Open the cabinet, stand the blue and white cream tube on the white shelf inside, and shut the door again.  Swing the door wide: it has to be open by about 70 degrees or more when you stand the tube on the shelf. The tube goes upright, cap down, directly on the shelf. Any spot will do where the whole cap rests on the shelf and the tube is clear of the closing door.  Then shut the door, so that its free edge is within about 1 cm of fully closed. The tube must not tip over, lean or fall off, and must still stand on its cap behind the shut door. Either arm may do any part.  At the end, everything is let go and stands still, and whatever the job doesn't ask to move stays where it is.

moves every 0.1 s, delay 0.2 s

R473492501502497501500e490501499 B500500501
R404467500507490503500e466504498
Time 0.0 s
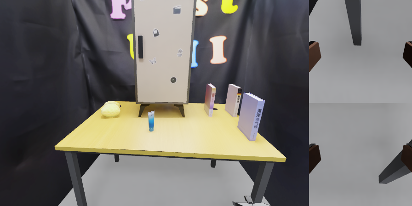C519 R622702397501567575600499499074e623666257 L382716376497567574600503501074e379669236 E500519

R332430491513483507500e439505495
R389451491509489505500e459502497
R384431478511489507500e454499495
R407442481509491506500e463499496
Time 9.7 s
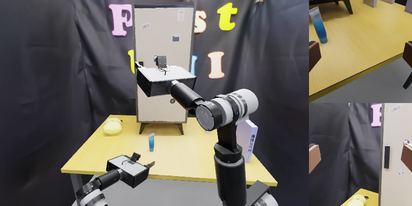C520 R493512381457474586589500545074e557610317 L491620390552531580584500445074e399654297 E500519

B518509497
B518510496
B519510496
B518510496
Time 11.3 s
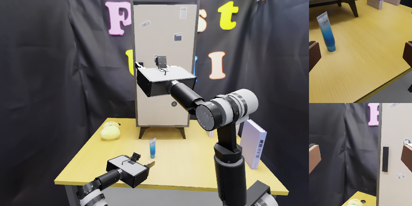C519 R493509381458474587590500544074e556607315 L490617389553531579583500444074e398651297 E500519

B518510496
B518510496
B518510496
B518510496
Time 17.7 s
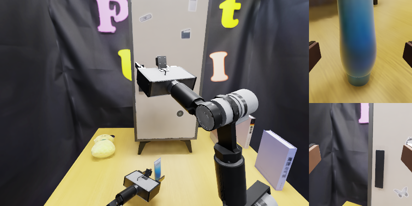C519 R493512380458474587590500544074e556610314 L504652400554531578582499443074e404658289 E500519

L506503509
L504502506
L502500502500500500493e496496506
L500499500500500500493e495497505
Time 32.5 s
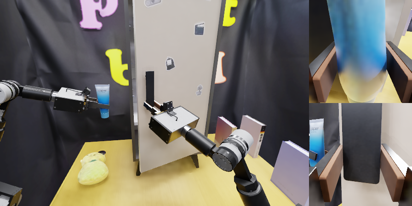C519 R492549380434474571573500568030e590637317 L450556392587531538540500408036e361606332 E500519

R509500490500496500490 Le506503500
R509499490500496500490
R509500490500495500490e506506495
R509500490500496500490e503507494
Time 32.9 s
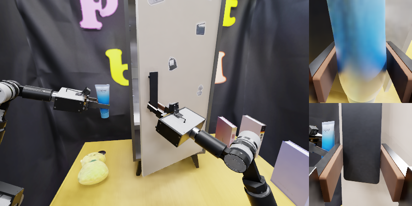C519 R495549375429474566568500573030e594639316 L450556392587531538540500408036e362607332 E500519

R509499490500496500490
R510499491500495500490
R510500491500496500490e508505496
R510500491500496500490e505506494
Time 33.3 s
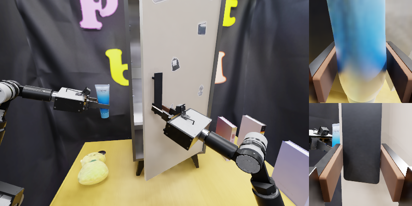C519 R499549370424474560562500578030e598641316 L450556392587531538540500408036e362607332 E500519

R511499491500495500490
R511500492500496500490
R510500492500496500490e508504497
R510499492500496500490e506504496 Le506503500
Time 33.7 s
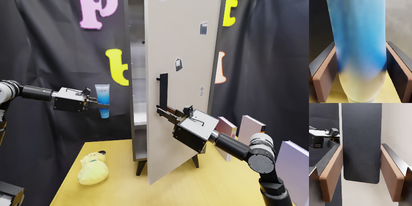C519 R503549366420474554556500583030e603642315 L450556392587531538540500408036e362607332 E500519

R511499492500496500490 L505501500500498499490e509505500
R512500492500495500490 L509501501500496499490
R512500493500496500490 L509503502500495500490
R511500493500496500490e506504496 L510502502500495500490
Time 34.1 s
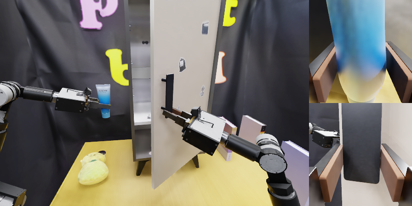C519 R507549362416474548550500587030e608643314 L452556392587531540542500409036e364608332 E500519

R511499493500495500490e504505495 L510502501500496500490
R512499493500496500490 L510502501500496500490
R512500493500496500490 L510503501500495500490
R512500494500496501490 L510503501500495500490
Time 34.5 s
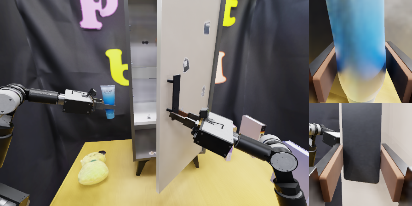C519 R512549358413475542543500590030e613644313 L456557393583530546548500412036e368610332 E500519

R512500494500496500490 L510502502499495500490
R512500494500495500490 L509502502500495500490
R513499495500496500490e504503496 L509502501500496500490
R513500495500496500490e502503496 L510502501499496500490e518504501
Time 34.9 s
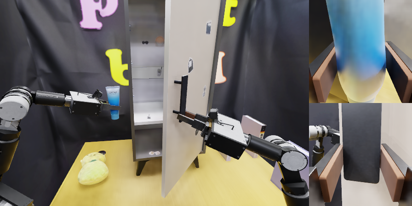C519 R517549354410474535537500593030e618644312 L460558394579530552555500417036e372611333 E500519

R512499494500496500490 L510502502500495500490e519504501
R512500494500496500490 L510502502500495500490
R513500495500495500490 L509502501500495500490
R513500496500495500490 L510502501500495500490
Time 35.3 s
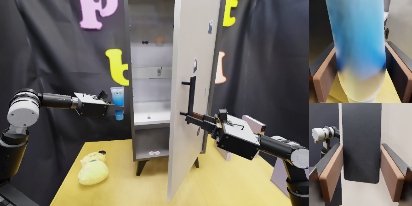C519 R522549351408474529530500595030e621645311 L465559394576531558561500421036e378613333 E500519

R513499496500496500490 L510503502500496500490
R513500496500496500490 L509502502500496500490
R513500496500496500490e501502497 L509502501499495500490
R513500496500496500490e500502498 L510502501499495500490
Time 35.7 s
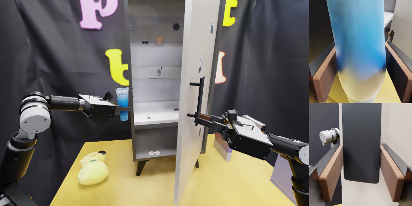C519 R527549349406474522522500597030e624645310 L469560395571530563566501425036e383614333 E500519

R513499496500496501490 L510502502500495500490
R513499496500496500490 L509502502500495500490
R513500497500495500490 L509502501500495500490
R513500497500495500490 L510502501500495499490
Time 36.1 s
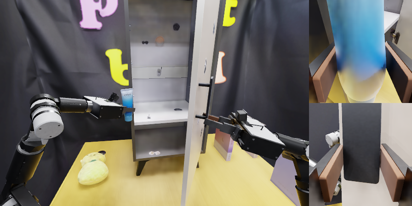C519 R533549346405474515516500599030e626646309 L473561396566531568572500430036e389614333 E500519

R513500497500496500490 L510502502499496499490
R514500498500496500490 L509502502499495500490e506495502
R514500497500496500490 L509502501500495500490e503494502
R513500497500496500490 L509502502500495500490
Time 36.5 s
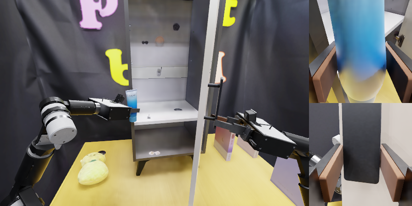C519 R539549344404474508508500600030e628645309 L478562397561530573577500436036e394614333 E500519

R513500498500496500490 L509502502500495500490
R513499499500495500490 L509501501500495500490
R514500499500495500490 L509502502499495500490e504492503
R514500499500496500490 L509502502500495500490e501490504
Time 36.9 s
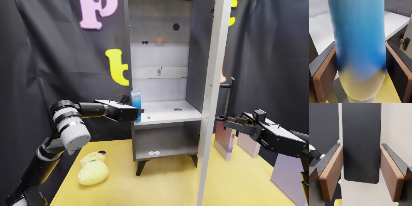C519 R545549343403474501501500600030e630644309 L482563397556530577581500442036e397613333 E500519

R513500499500496500490 L508501502500495500490
R513500499500496500490e498498503 L509501501500496500490
R512500499500496500490e497498503 L508500501500496500490
R507499500 L505501501499497499490e503494502
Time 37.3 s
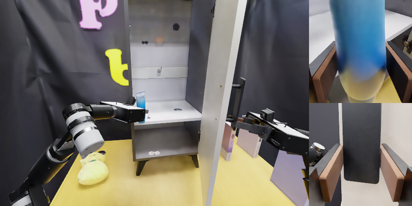C519 R551549342404474494494500600030e631643309 L486564398550530581585500448036e400610334 E500519

R507499500500498500490 L505500501500497499490e501493502
R509500500500497500490 L504500502500496500490
R508500500500497500490 L505500501500497500490
R507500500 L505500501500497500490
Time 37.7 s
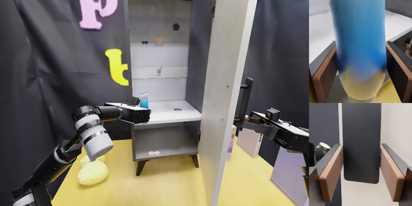C519 R555549342404474489489500599030e631642310 L489565399546530583588500452036e402609334 E500519

R507500501500498500490 L504501501
R507500501 L504500500500498500490
R505500500500498500490 L503500500500497500490
R505500500 L503500500
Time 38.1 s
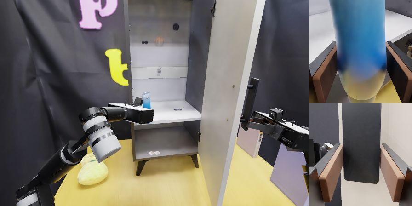C519 R558549342405474486485500599030e632641311 L491566399543530585589500455036e405608334 E500519

R504500501500499500490 L503500501499498499490
R504500500 L502499501
R504500500500499500490 L502499500500498500490
R504500500e496498503
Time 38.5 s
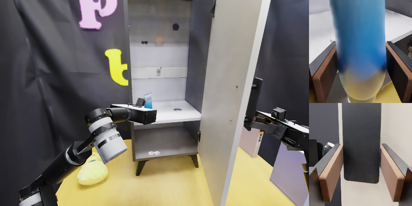C519 R560549342405474484483500599030e632640311 L493566399541531586590500457036e408607334 E500519

R503500500500498500490 L501499500
R502500500 L501500501500498500490
R502500500 L501500501
R502500500 L501499500
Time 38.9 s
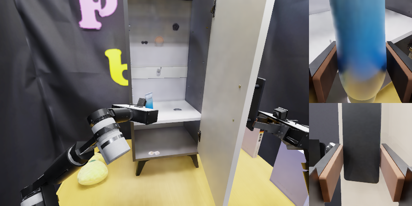C519 R561549342405474482481500598030e632640312 L494566400539530587591500459036e409607334 E500519

R502500500 L501499500
R503500500500499500490 L501499500500499499490
R503500500 L501499500
R502500500500499500490 L501500500499498500490
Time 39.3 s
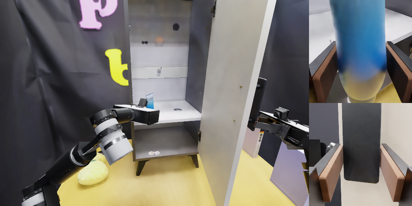C519 R562549341405474481480500598030e632640312 L494566400538530587592501460036e410607334 E500519

R502500500 L501500501
R502500500
R502500500500499500490 L500499500
R502500500 L501499500500498499490
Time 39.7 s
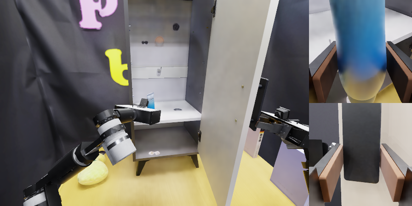C519 R563549342406474480479500598030e632639312 L495566400537531588592500461036e411606333 E500519

hold
hold
hold
hold
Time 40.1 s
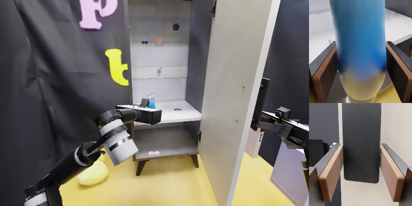C519 R564549342406474479478500598030e632639312 L496566400536530588593500462036e412606333 E500519

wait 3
L502500506
L504501511
L504501512
L505501512
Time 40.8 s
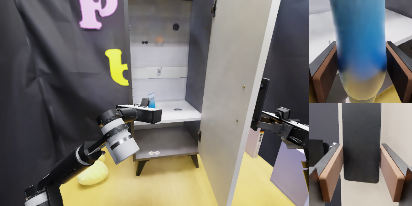C519 R564549342406474479478500598030e632639312 L496566402536530588593499463036e412606333 E500519

L505501512
L505500512
L505500512
L503500507
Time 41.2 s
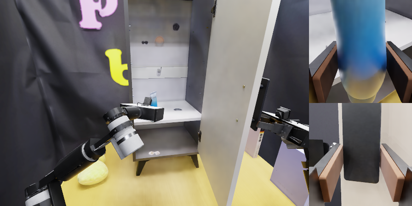C519 R564549342406474479478500598030e632639312 L498567407536530588593499463036e413605333 E500519

L503500507
L504500511e498493503
L505501513e498493503
L505501513
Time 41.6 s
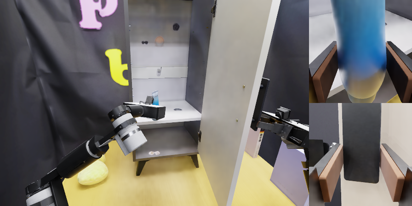C519 R564549342406474479478500598030e632639312 L500567411536530588593499463036e414603334 E500519

L504500512
L504500512
L505501512
L503500507
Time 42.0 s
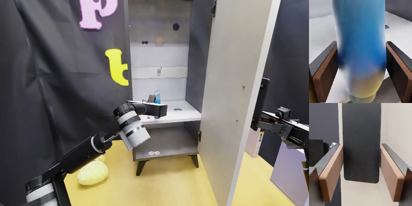C519 R564549341406474479478500598030e632639312 L502568417536530588593499463036e414601334 E500519

L503500507
L505500511
L505500512
L505501512
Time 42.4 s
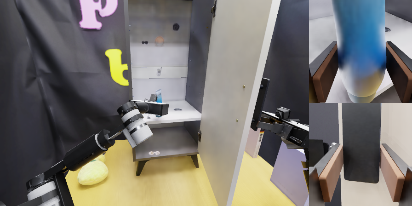C519 R564549341406474479478500598030e632639312 L504568421536530588593499463036e415599335 E500519

L505501512
L505500512
L504500511
L503500507
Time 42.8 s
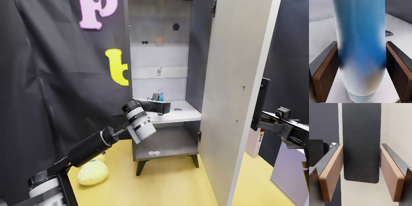C519 R564549341406474479478500598030e632639312 L506569427536530588593499463036e417597335 E500519

L502501506
L503502507
L503503507
L503503506
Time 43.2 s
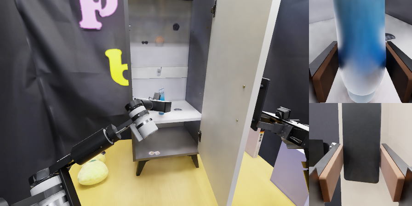C519 R564549341406474479478500598030e632639312 L508569430536530588593499463036e418595335 E500519

L502502506
L502501505e498495502
L502501505
L501501505
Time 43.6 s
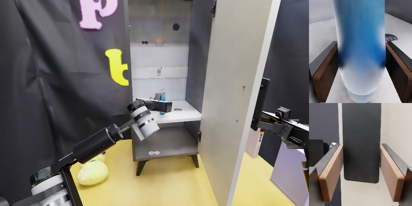C519 R564549341406474479478500598030e632639312 L509570433536530588593499463036e419594335 E500519

L501502503
L501501503
L501501503
L501501503
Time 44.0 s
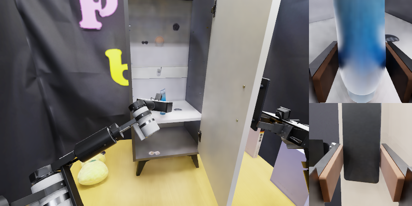C519 R564549341406474479478500598030e632639312 L510571435536530588593500463036e419593335 E500519

L501501503
L501500502
L501500502
L501500502
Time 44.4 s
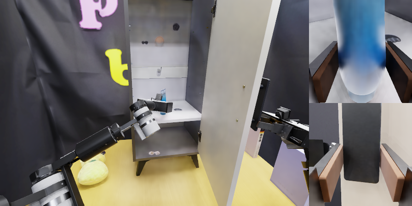C519 R564549341406474479478500598030e632639312 L510572436536530588593500463036e419592335 E500519

L501500501
L501501501
L500502500
L500502500
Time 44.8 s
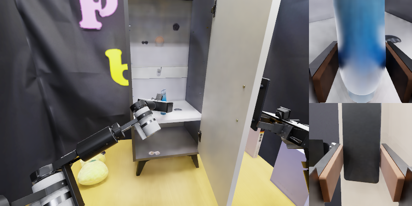C519 R564549341406474479478500598030e632639312 L510572437536530588593500463036e420592335 E500519

L500502500
L500502500
L500502500
L500502500
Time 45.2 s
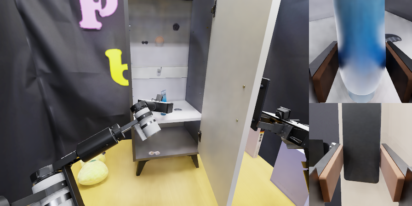C519 R564549341406474479478500598030e632639312 L510573437536530588593500463036e420593335 E500519

hold
hold
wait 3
L500500500500500500530
L500500500500500500530
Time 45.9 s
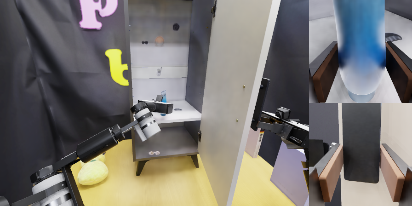C519 R564549341406474479478500598030e632639312 L510573437536530588593500463036e420593335 E500519

L500500500500500500513
hold
hold
hold
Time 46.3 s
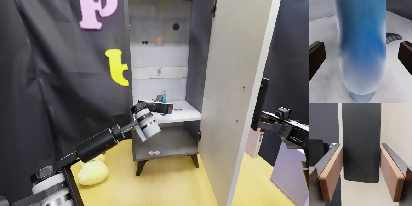C519 R564549341406474479478500598030e632639312 L510574437536530588593500463065e420593335 E500519

L497499494
L495499489
L495499488
L495499488
L495499488
L496499488
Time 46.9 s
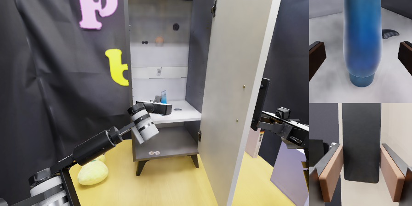C519 R564549341406474479478500598030e632639312 L508573432536530588593499463065e418596335 E500519

L496500489
L496500491
L497496492
L497492491
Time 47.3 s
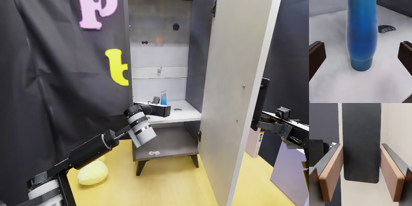C519 R564549341406474479478500598030e632639312 L507573427536530588593500463065e416598335 E500519

L496490491
L496490491
L496491491
L496491491
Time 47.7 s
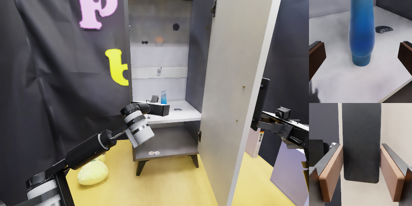C519 R564549341406474479478500598030e632639312 L505570423536530588593499463065e415598335 E500519

L497491491
L499495495
L500498499
hold
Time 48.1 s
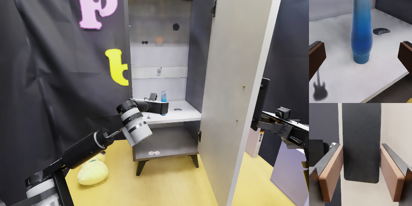C519 R564549341406474479478500598030e632639312 L503566420536530588593499463065e414597335 E500519

hold
R494500500500501500490 L497500495
R489500501500504500490 L495500489
R487500501500505500490 L495500487
R487500500500504500490 L495500488
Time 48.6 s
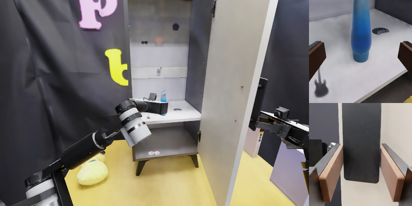C519 R562549342405474481480500598030e632640312 L503566418536530588593499463065e414598335 E500519

R487500500500504500490 L495500488
R487500500500504500490 L495500488
R487500500500504500490 L496500488
R490500500500504500490 L497500490
